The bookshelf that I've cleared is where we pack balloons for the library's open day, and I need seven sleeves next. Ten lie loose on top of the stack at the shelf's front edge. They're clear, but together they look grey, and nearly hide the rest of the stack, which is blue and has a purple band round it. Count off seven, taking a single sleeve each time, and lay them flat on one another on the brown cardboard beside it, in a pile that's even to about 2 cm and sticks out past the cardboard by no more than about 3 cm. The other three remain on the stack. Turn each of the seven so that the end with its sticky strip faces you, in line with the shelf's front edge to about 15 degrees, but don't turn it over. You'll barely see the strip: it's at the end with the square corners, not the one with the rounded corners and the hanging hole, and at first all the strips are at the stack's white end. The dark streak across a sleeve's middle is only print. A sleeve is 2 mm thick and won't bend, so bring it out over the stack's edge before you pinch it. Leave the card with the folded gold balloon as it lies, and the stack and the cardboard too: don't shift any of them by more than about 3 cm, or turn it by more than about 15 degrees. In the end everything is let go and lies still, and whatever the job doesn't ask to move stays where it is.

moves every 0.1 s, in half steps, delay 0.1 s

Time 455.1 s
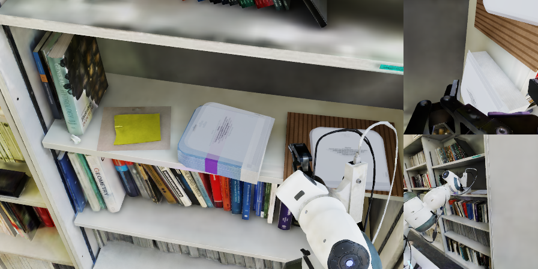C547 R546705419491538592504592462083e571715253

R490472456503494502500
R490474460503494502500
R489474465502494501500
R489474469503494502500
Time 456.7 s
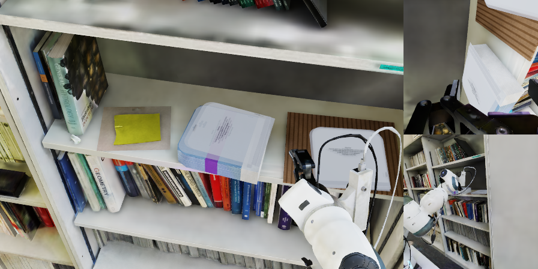C547 R545701412488537592504593463083e572719247

R501500506
R501500506
R504500505
R504500505
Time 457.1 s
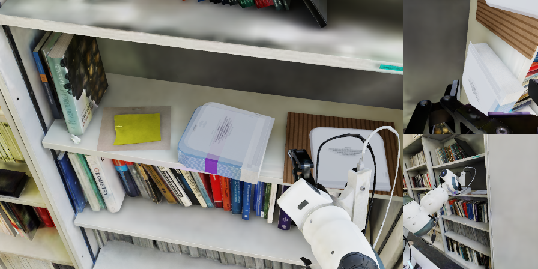C547 R544701412488537592504593463083e572719248

R507500504
R505500503
R504500505
hold
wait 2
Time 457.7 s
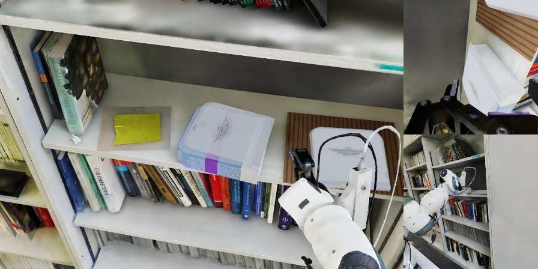C547 R545702413488537592504593463083e572719248

hold
hold
hold
hold
hold
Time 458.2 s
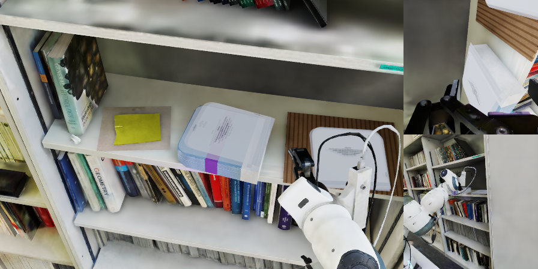C547 R545701413488538592504593463083e572718248

hold
hold
hold
hold
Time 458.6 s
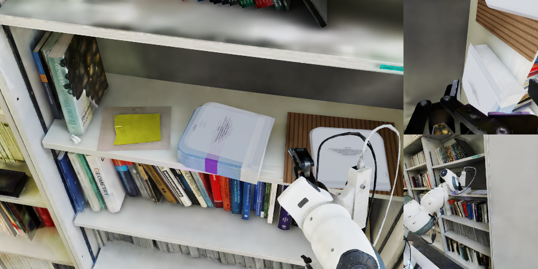C547 R545702413488538592505593463083e572718248

hold
hold
hold
hold
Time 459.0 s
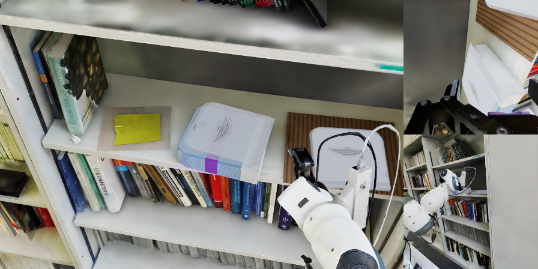C547 R545702413488538592505593463083e572718248

hold
hold
hold
hold
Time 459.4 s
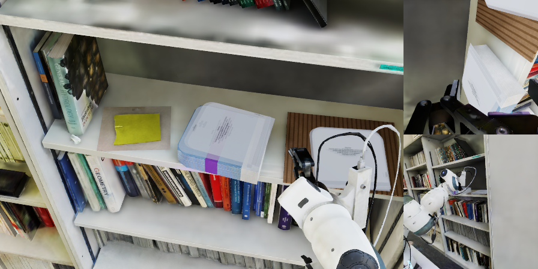C547 R545702413488538592505593463083e572718248

done
